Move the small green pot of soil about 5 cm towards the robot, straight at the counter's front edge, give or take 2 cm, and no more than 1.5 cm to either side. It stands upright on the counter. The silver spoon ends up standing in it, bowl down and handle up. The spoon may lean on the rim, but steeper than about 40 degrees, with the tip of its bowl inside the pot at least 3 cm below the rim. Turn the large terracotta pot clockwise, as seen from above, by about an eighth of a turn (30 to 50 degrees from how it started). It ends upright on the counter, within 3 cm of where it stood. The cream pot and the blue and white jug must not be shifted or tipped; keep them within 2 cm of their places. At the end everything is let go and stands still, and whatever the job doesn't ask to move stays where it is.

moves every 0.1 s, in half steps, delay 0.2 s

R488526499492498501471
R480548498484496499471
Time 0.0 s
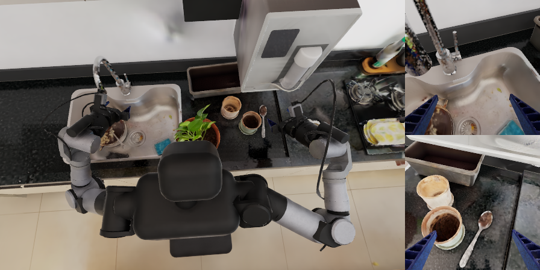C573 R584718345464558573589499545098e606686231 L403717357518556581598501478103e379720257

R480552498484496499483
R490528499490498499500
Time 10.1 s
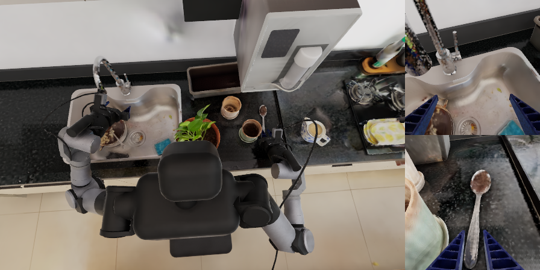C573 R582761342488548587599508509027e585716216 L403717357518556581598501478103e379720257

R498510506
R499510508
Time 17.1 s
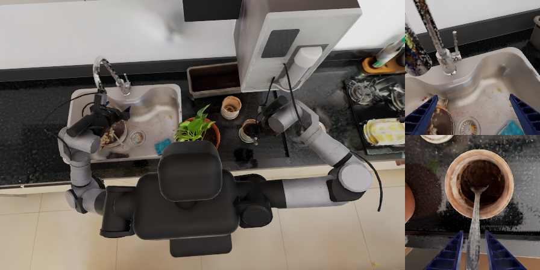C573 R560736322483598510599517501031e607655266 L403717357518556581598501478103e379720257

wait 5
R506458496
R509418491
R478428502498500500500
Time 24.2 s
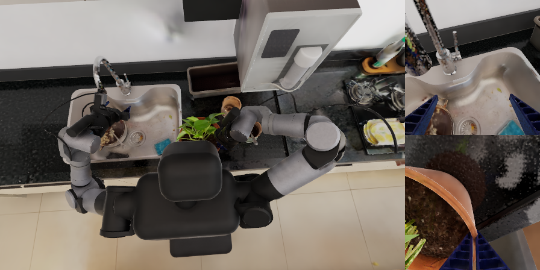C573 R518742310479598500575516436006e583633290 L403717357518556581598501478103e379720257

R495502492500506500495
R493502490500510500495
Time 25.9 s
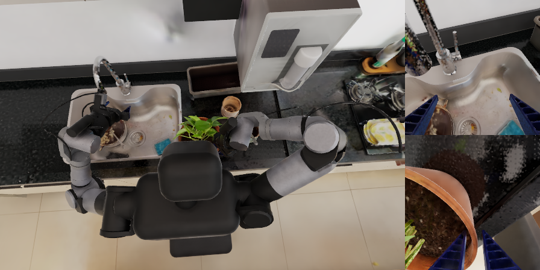C573 R516741305480598502565515425024e582631287 L403717357518556581598501478103e379720257

R508456497500500500507
R517414493500500500507
R513394487502500502534
R514396475502500502531
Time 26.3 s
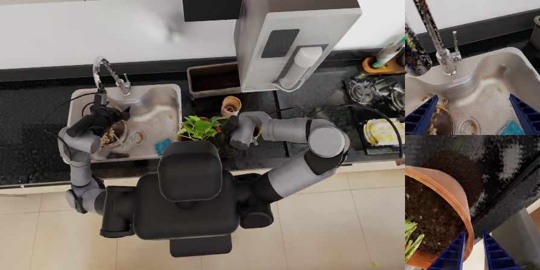C573 R518734304480598502564514425029e586632283 L403717357518556581598501478103e379720257

R507438485504498502519
R500480500
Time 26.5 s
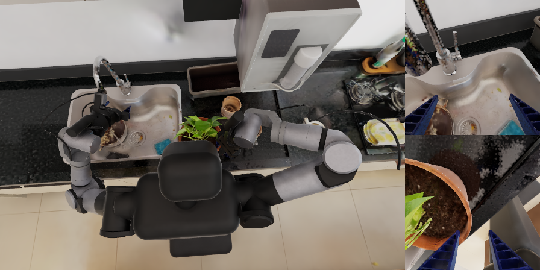C573 R520723301480598501564514425057e591634277 L403717357518556581598501478103e379720257

hold
hold
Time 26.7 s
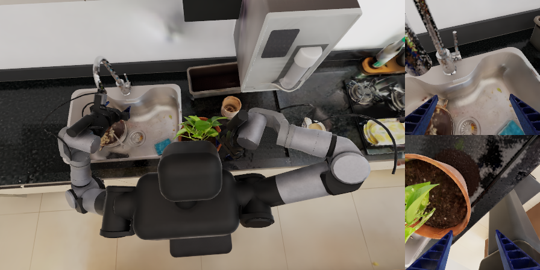C573 R520721301480598503564515425060e593635274 L403717357518556581598501478103e379720257

hold
hold
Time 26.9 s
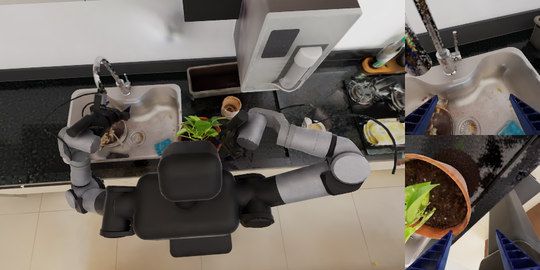C573 R520721301480598503564515425060e593635274 L403717357518556581598501478103e379720257

hold
hold
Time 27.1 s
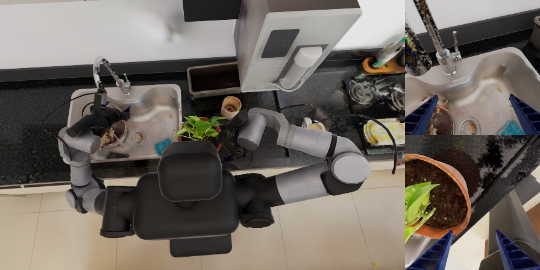C573 R520721301479598503564516425060e593635274 L403717357518556581598501478103e379720257

hold
hold
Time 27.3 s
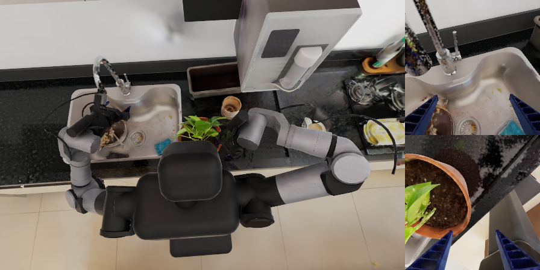C573 R520721301479598503565516425060e593635274 L403717357518556581598501478103e379720257

hold
hold
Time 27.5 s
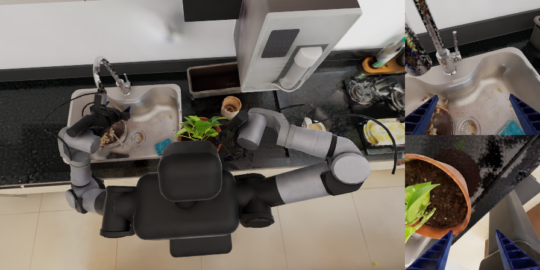C573 R520721301479598503565516425060e593635274 L403717357518556581598501478103e379720257

hold
hold
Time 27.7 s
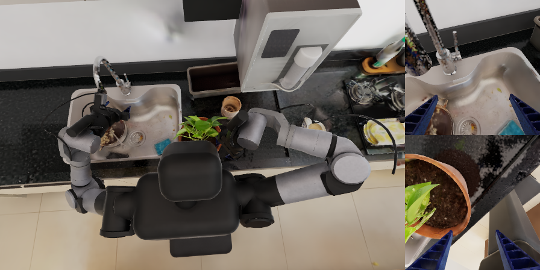C573 R520721301479598503565516425060e593635274 L403717357518556581598501478103e379720257

hold
hold
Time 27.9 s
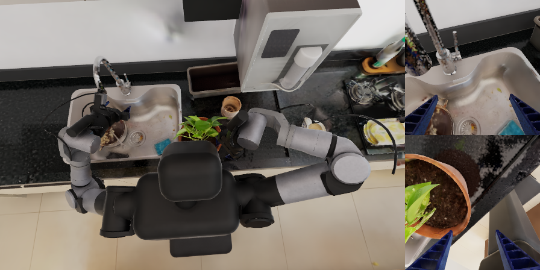C573 R520721301479598503565516425060e593635274 L403717357518556581598501478103e379720257

done
